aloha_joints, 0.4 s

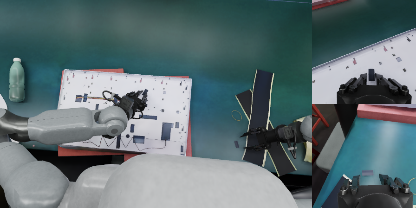R joints 74 10 -160 94 17 31 -42, 218 -378 37, -16 49 -86, 95 31 0, 48. L joints 18 -37 60 -123 -80 20 -54, 386 75 88, 61 -26 -75, -43 -90 -3, 22. Camera 115 -2 1073, 22 2 -97, 9 -100 0
[0.317, -0.642, 1.049, -2.142, -1.390, 0.356, -0.940, 0.24, 1.291, 0.178, -2.794, 1.640, 0.304, 0.540, -0.732, 0.53]

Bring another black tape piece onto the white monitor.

[0.308, -0.637, 1.041, -2.164, -1.412, 0.370, -0.958, 0.00, 1.291, 0.178, -2.794, 1.640, 0.304, 0.540, -0.732, 0.54]
